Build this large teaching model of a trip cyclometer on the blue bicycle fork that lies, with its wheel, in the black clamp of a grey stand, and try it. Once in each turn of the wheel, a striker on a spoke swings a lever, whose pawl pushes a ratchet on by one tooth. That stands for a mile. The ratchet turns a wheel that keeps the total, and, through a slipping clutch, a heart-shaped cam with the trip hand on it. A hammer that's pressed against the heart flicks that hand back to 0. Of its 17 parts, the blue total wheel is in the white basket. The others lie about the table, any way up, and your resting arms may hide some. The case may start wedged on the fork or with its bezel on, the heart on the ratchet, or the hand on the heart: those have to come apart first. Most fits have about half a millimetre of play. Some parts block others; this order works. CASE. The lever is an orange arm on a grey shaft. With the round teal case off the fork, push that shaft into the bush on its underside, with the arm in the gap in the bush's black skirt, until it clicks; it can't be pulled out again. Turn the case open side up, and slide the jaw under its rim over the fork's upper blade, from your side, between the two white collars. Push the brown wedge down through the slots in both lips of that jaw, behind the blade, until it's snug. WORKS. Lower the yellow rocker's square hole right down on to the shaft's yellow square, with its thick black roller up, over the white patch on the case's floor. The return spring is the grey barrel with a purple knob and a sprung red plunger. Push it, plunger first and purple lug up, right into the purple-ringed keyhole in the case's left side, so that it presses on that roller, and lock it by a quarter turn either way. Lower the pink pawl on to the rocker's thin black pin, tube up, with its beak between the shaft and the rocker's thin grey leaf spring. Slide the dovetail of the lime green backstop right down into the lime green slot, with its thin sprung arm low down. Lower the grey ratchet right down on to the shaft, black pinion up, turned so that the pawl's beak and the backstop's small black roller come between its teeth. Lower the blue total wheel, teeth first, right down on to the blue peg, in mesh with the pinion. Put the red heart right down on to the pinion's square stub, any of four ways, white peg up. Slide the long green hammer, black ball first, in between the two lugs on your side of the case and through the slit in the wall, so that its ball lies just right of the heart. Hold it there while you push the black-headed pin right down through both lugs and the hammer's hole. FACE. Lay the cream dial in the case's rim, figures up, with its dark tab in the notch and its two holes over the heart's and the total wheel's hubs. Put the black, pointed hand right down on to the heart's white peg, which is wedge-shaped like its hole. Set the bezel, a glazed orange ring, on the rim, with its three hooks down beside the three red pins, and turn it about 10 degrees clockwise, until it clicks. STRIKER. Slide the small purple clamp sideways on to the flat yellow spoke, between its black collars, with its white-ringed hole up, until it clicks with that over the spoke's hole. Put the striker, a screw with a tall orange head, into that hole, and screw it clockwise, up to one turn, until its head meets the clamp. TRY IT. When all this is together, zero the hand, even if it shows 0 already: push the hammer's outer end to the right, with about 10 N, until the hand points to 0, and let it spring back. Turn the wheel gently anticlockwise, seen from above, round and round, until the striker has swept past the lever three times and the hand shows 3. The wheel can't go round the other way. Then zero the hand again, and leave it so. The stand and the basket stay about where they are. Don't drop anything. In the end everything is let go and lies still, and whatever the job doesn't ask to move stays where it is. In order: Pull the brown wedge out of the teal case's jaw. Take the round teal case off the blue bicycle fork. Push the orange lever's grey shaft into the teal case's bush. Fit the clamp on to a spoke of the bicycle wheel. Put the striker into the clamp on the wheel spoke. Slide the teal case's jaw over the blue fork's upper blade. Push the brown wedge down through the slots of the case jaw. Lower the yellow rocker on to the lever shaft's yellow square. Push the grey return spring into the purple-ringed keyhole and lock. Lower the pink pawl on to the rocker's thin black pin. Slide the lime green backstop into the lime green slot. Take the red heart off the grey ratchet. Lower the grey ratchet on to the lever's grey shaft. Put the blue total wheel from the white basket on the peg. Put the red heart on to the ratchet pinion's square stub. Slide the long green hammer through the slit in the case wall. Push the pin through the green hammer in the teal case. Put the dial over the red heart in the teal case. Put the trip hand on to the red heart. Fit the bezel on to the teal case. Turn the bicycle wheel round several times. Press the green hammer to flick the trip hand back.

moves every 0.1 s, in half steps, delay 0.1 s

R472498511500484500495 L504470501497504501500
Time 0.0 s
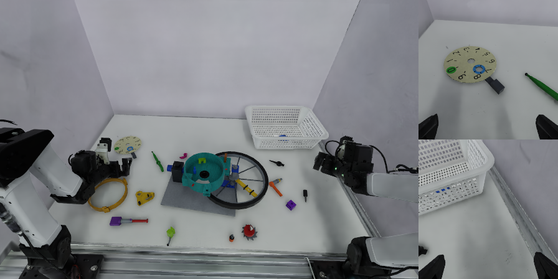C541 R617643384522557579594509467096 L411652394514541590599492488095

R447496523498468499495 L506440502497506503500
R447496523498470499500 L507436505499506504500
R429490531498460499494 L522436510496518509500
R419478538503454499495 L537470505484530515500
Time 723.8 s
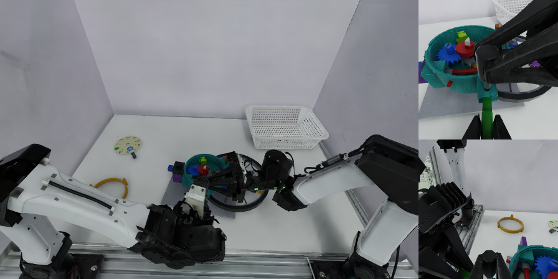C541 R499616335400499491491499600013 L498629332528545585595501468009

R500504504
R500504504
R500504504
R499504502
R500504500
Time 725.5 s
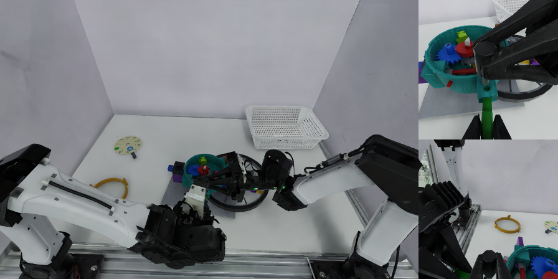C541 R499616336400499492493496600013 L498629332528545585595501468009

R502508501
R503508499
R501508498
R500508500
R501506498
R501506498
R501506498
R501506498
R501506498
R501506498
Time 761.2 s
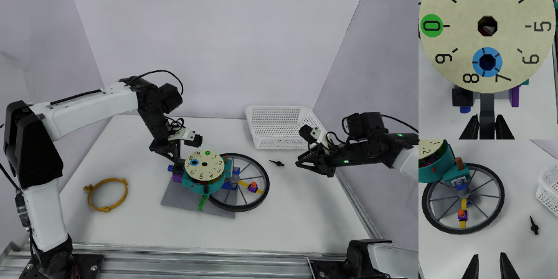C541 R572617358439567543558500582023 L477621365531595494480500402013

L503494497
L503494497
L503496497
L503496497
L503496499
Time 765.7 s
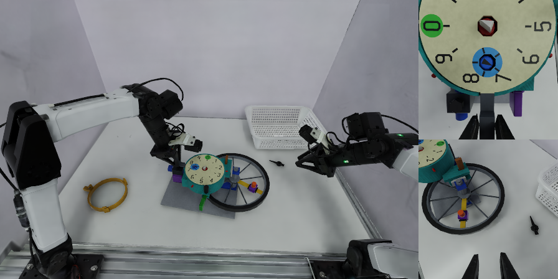C541 R572617358439567543558500582023 L477626365532594493479500402013

L501506503
L501506503
L501506503
L501504503
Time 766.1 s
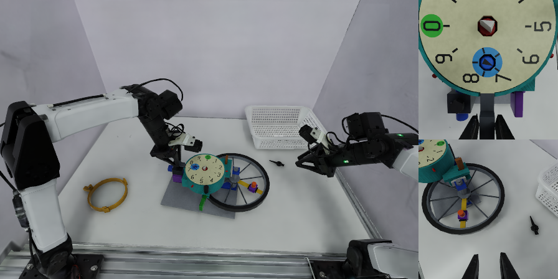C541 R572617358439567543558500582023 L477626365533594494479500402013

L501506503
L501504503
L499504502
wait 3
L500500500500500500514
L502496501501500498510
L495482502501500498509
L487466501
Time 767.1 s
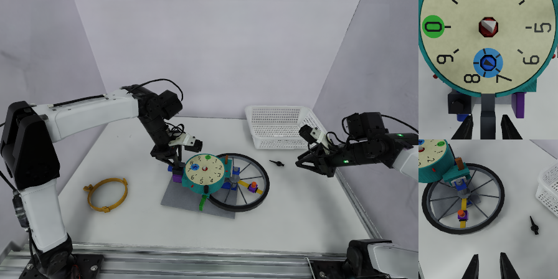C541 R572617358439567543558500582023 L477626365533594494479501402024

L476440502
L470416499
L476428495
L481454488
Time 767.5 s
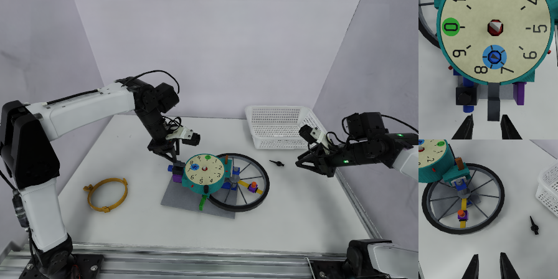C541 R572617358439567543558500582023 L476620367534594496480503402023

L484482481494502504500
L488488481494502504500
L492486486
L493486489
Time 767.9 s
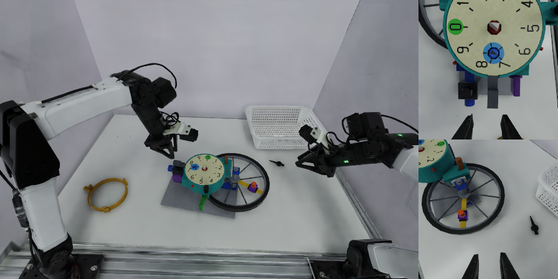C541 R572617358439567543558500582023 L474617367533594495480502402023

L495486492
L498488495
L500494496
L501494498
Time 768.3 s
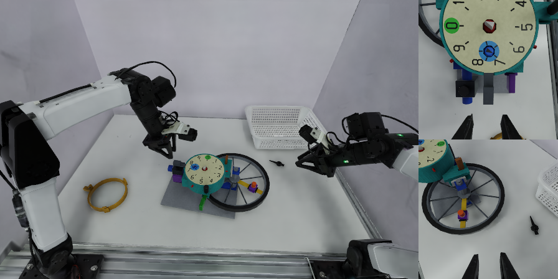C541 R572617358439567543558500582023 L473616366532594494480501402023

hold
hold
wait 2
R509512527498498495500
R516526553496496488500
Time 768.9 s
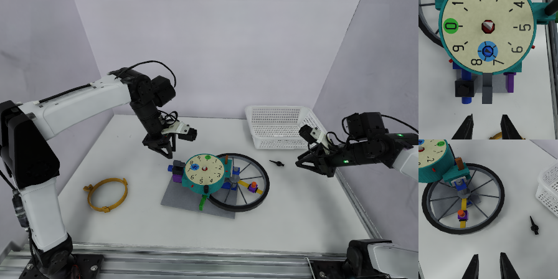C541 R572617358439567542558500582023 L473616365532594494480500402023

R524532573493494485500
R528530585498492482500
R532528585503490480500
R532526580505490481500
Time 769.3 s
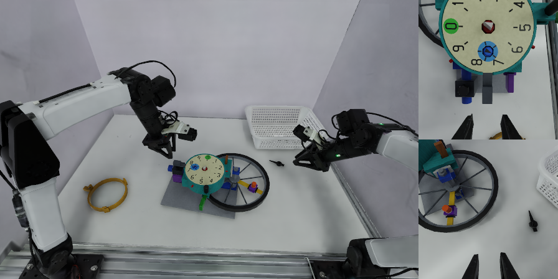C541 R575625367443574535557505582023 L473616365532594494480500402023

R532536578505490481500
R535542577503488482500
R535544573503488482500
R537548572502488484505
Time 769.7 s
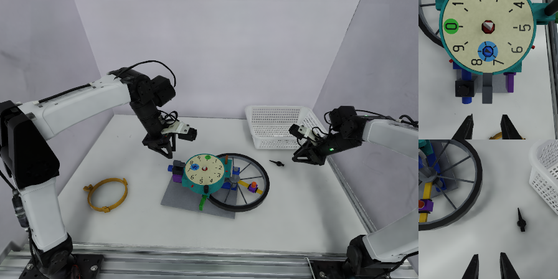C541 R580633379447579530553503585023 L473616365533594494480501402023

R537552565502488484505
R536552563502488484500
R536558558501488485500
R533556553501488485500
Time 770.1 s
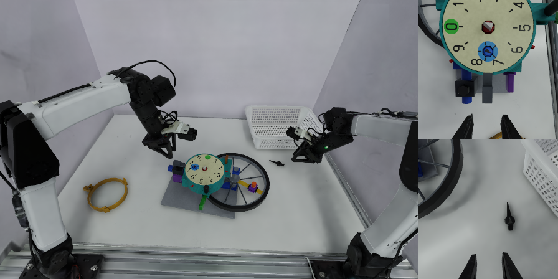C541 R585642386451583526550503586027 L473616365533594494480501402023

R532552546502488488500
R526538538502490490500
R516530532503492493500
R507524528505492493500
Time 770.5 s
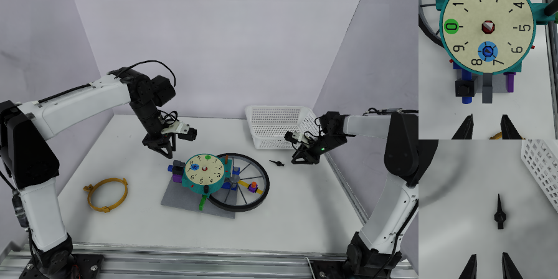C541 R589650391453586522547503588027 L473616365533594494480501402023

R502524524504494495500
R500522522504494495500
R499518521503496497500
R497516520503496497500
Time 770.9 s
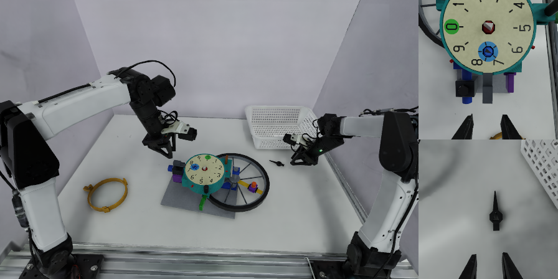C541 R589655392454586522546502589027 L473616366533594494480501402023

R495514519501496496500
R495516519501494496500
R496512518501496496500
R496508516503496497500
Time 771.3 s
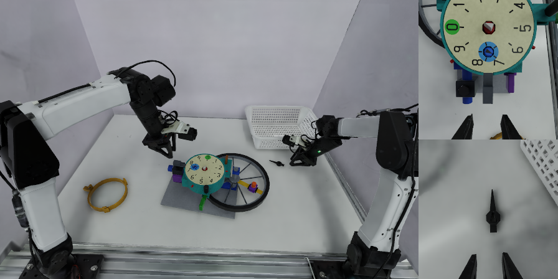C541 R590657394454586521546502589027 L473615366533594494480501402023

R496502511
R496500509
R495500507
R495500507
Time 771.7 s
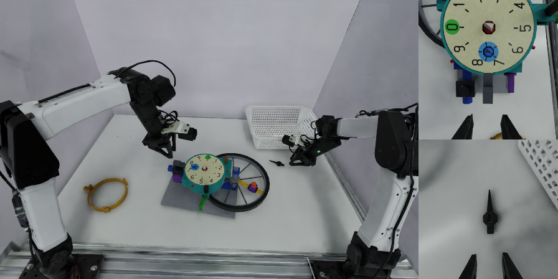C541 R590658395455586522546501589027 L473615366533594494480501402023

R495500507
R494500504
R496500500
hold
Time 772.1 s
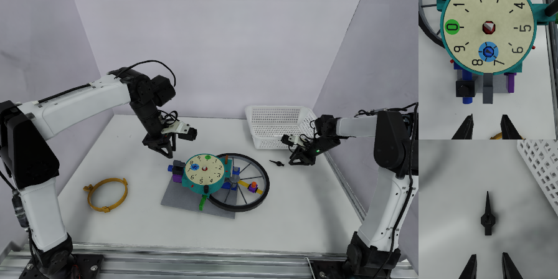C541 R590658396455587522544500590027 L473615366533594494480501402023

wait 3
R496510500
R490520505
R484528509
R481530512
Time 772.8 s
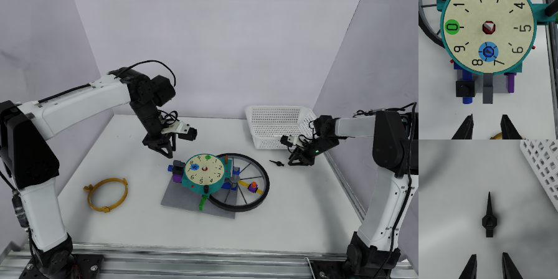C541 R589659395455587521543501590027 L473615366533594494480501402023

R487520512
R493510512
R499506508
R498506506
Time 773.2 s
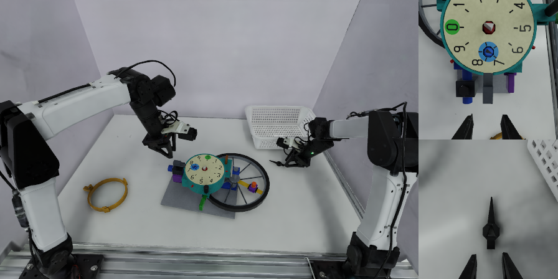C541 R587662397455587521542500591027 L473615366533594494480501402023

R499508504
R497510503
R495512502
R493514502
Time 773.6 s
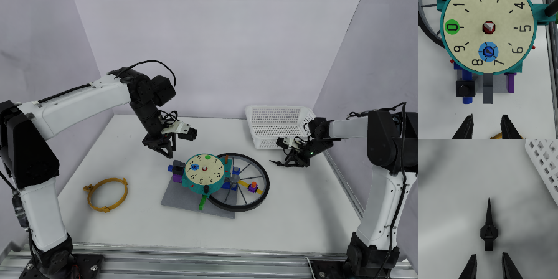C541 R586663397455587521542500591027 L473615366533594494480501402023

R493516502
R493516502
R495516502
R496516500
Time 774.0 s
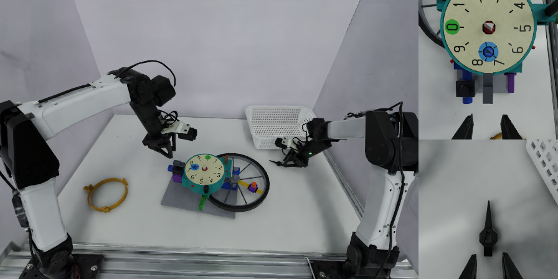C541 R585664398455587521542499591027 L473615366533594494480501402023

R494518500
R493516502
R494518500
R496516499
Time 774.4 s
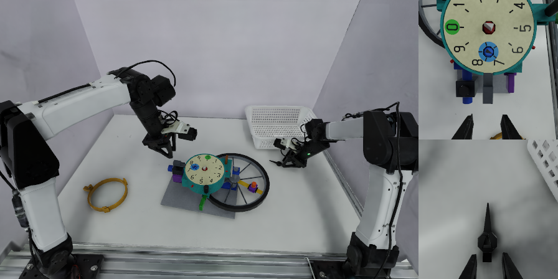C541 R585665398455587522542499591027 L473615366533594494480501402023

R499512497
R500510496
R500508496
R500508496
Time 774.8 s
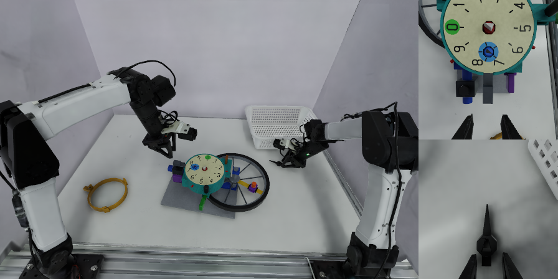C541 R584666399455587522542499591027 L473615366533594494480501402023

R498508493
R499508491
R499508491
R500502496
